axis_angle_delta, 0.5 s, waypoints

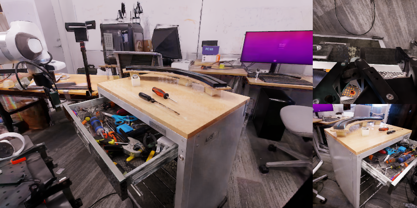R 319 273 -35, 8 -3 -100, 2 100 -3, 47. Camera 177 -492 263, 66 64 -40, 69 -72 0

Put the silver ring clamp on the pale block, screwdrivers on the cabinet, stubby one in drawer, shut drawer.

position: 3.1 1.8 -5.1; rotation: 0.49 0.01 -0.87 3.4; gripper: 4.6
